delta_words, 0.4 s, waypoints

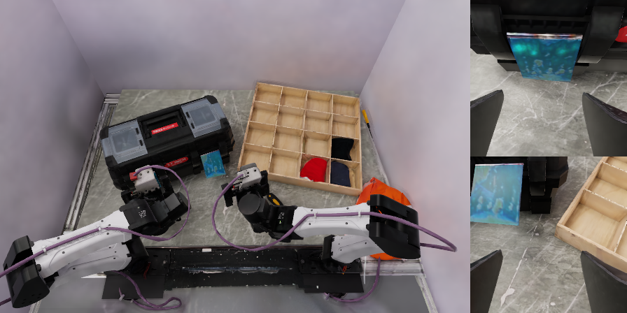R 26 807 396, -32 23 92, 94 -5 34, 85. L -257 836 366, -39 41 82, 91 0 42, 85. Camera 956, 1 86 52, 100 -1 0

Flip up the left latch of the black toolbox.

R left 43 up 1 away 6 tipaway 3 cw 2 tipleft 5 open 1 L down 8 away 3 tipaway 3 ccw 1 tipleft 2 open 1
